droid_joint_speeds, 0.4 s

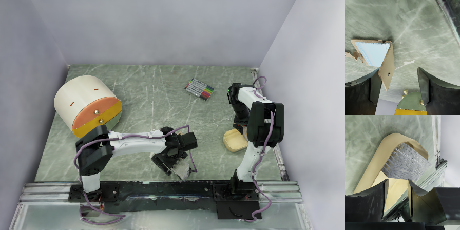R joints -2 111 76 -65 32 26, 273 -389 57, -17 -52 -84, -37 -75 54, 36. L joints -71 105 76 -58 -4 62, 146 10 64, 7 -3 -100, -73 68 -7, 65. Camera -180 10 948, 52 -4 -85, -1 -100 4

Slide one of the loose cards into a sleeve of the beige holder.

[0.00, 0.00, 0.00, 0.00, 0.00, 0.00, 0.59, -0.19, -0.39, -0.61, 0.62, -0.30, -0.10, 0.40]
